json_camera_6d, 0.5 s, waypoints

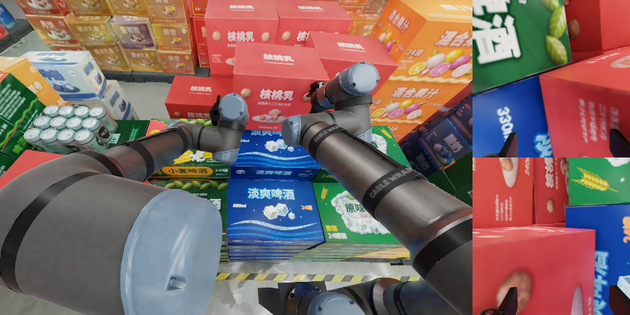R 286 -197 736, -1 -5 100, -3 100 5, 88. L 21 -151 808, 10 -5 99, 17 -98 -6, 87. Camera 1671, 2 -56 -83
{"right": {"position": [0.286, -0.197, 0.736], "rotation": [0.999, 0.033, 0.008, -0.033, 0.998, 0.045], "gripper": 0.088}, "left": {"position": [0.021, -0.151, 0.808], "rotation": [-0.981, -0.174, 0.091, 0.169, -0.984, -0.063], "gripper": 0.087}}

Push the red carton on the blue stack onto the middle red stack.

{"right": {"position": [0.286, -0.205, 0.738], "rotation": [0.999, 0.039, 0.005, -0.039, 0.998, 0.055], "gripper": 0.088}, "left": {"position": [0.021, -0.160, 0.814], "rotation": [-0.978, -0.184, 0.094, 0.179, -0.982, -0.060], "gripper": 0.088}}
